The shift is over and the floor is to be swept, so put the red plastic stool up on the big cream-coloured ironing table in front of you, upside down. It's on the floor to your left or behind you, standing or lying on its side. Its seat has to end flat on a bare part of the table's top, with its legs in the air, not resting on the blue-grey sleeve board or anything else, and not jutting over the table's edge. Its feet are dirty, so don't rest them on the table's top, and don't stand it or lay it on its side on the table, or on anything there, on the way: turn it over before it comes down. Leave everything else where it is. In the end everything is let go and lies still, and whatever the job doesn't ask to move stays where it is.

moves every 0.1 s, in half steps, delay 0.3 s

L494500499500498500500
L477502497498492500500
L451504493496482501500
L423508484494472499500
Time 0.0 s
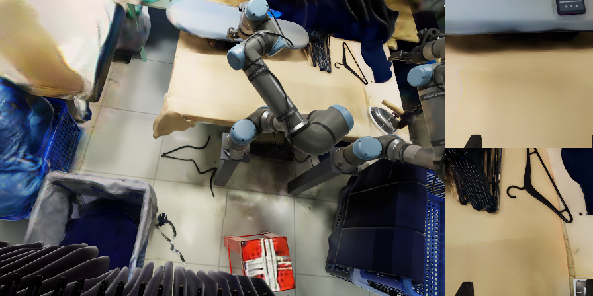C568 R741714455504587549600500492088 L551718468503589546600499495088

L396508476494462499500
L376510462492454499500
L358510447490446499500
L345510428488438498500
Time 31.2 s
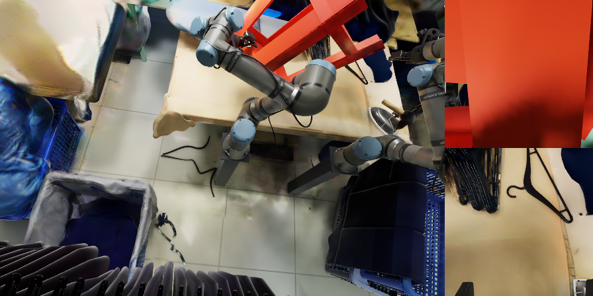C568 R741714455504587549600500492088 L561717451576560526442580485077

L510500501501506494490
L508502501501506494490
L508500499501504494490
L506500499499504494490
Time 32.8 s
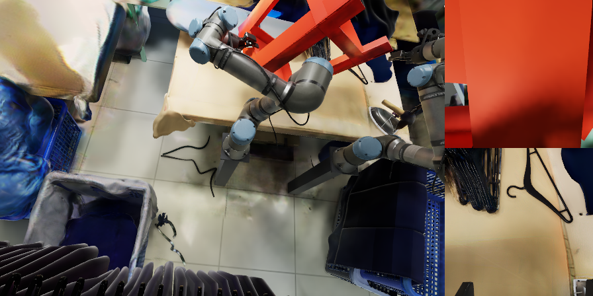C568 R741714455504587549600500492088 L565718451583553520448585492077

L501510508500502498490
L504538530503504492490
L512580559506510485490
L533622582507514479490
L565658592507516475490
L604680585504516471490
L638690564502516469490
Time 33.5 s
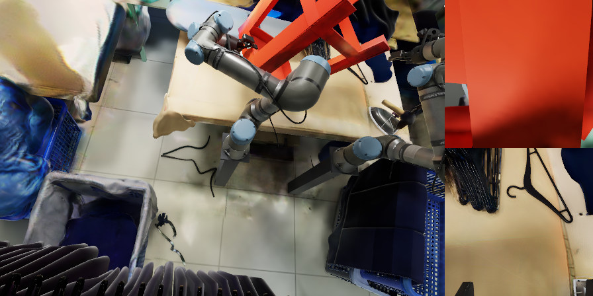C568 R741714455504587549600500492088 L566727458587547518453588496077

L664684532500516472490
L672668501497514474490
L658640475495512480490
L626606465496510484490
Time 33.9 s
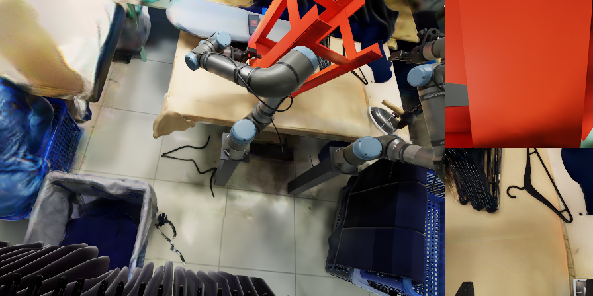C568 R741714455504587549600500492088 L585759472595530509470595502077

L581564469499506490490
L536528485
L508506497
hold
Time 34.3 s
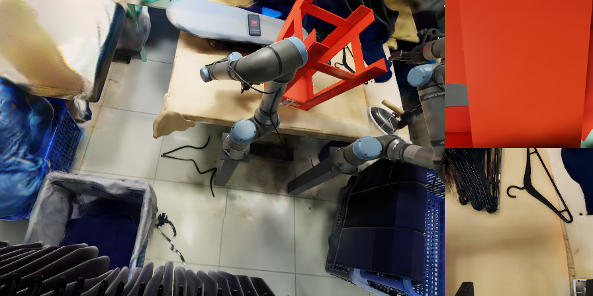C568 R741714455504587549600500492088 L612783468598518502482598501077

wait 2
L500512500
L500522500
L500532500
L500532500
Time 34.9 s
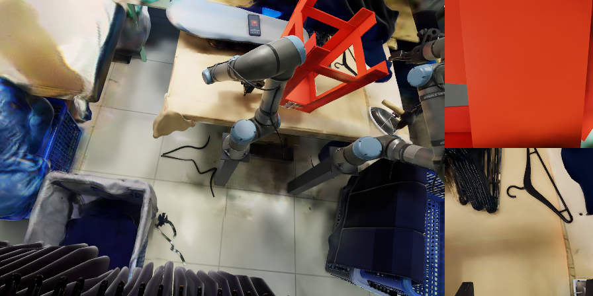C568 R741714455504587549600500492088 L615785467599517501483599501077

L500532500
L500532498
L500532498498500502490
L502532498
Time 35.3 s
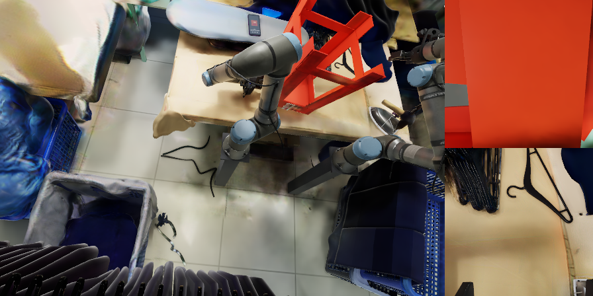C568 R741714455504587549600500492088 L615790468599517502483599501077

L500520500
L502518498
L500520498
L500522498
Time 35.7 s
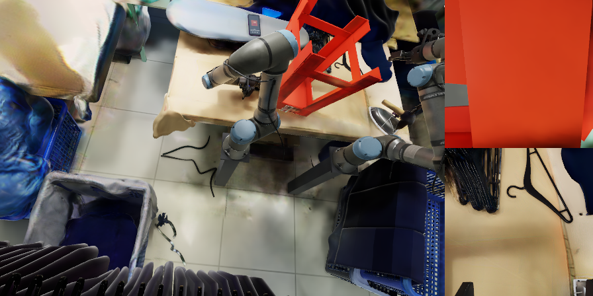C568 R741714455504587549600500492088 L615796468598518502482598500077

L500512500500500500514
L500504500500500500511
L500502500502500500511
L500502498502502500507
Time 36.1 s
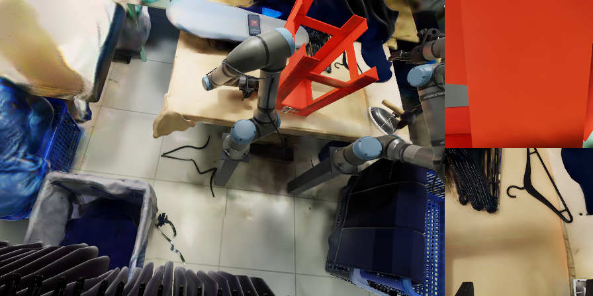C568 R741714455504587549600500492088 L615799467598518502482598500077

hold
hold
hold
hold
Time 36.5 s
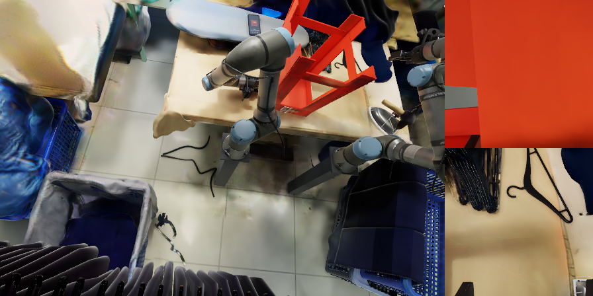C568 R741714455504587549600500492088 L615799467598517501483598501088

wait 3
L504506499499500508500
L506514501498500516500
L508514501498498518500
L506514501500500516500
L506512499500500514500
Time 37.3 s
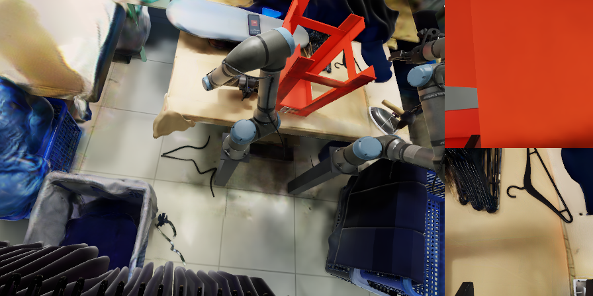C568 R741714455504587549600500492088 L615800467598520501480598501088

L506512499500500516500
L506510499500500514500
L506508499500500512500
L504508499499500510500
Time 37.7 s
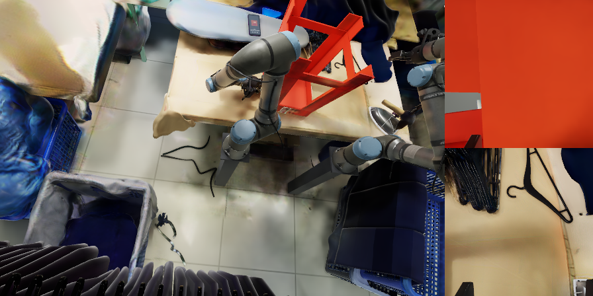C568 R741714455504587549600500492088 L616803467595530501470595500088

L504506499499500508500
L504506501501500508500
L504506501501500508500
L502506500501500508500
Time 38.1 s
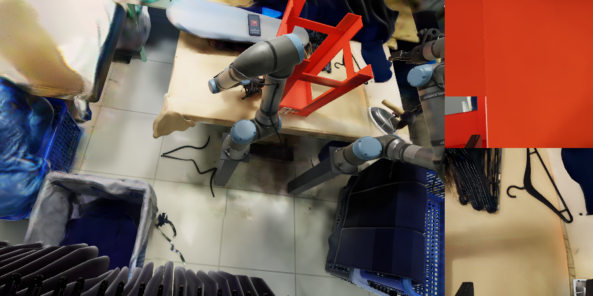C568 R741714455504587549600500492088 L617805467593538501462593500088

L502504500
L502504500501500504500
L502504502501498506500
L502504500499498506500
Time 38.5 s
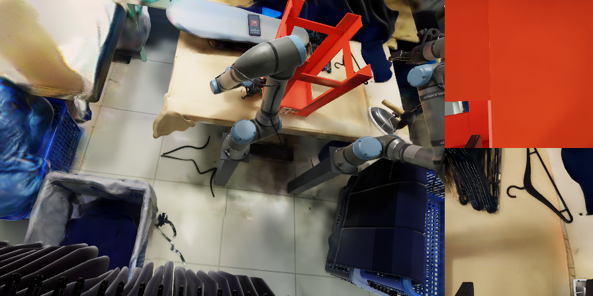C568 R741714455504587549600500492088 L618806467591542501458591501088

L504504499499500506500
L504504499499500506500
L504504499501500506500
L502504500501500506500
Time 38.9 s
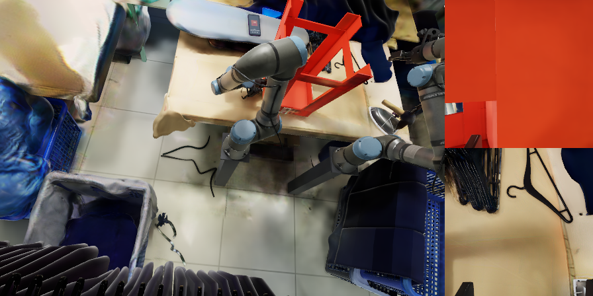C568 R741714455504587549600500492088 L618807467589545501455589500088

L502504500501500506500
L502504502501500506500
hold
hold
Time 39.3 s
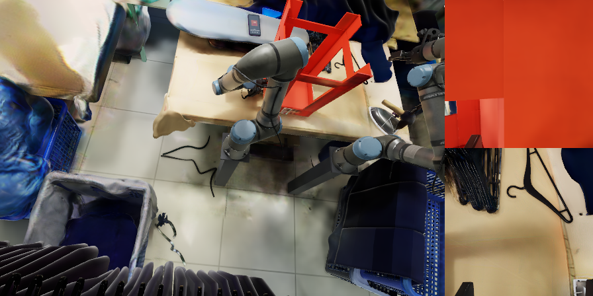C568 R741714455504587549600500492088 L618808467588548501452588500088

hold
hold
hold
L484488498
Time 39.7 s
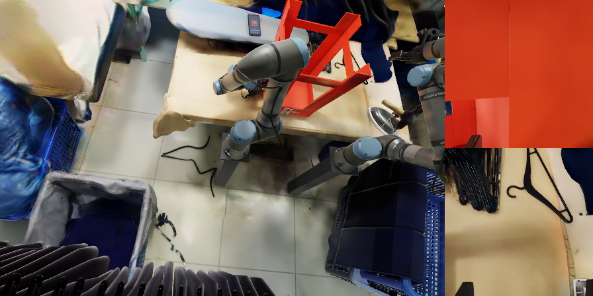C568 R741714455504587549600500492088 L619808467587550501450587500088

L469478498
L456468500
L456468502
L454466502
L454468502
L454468502
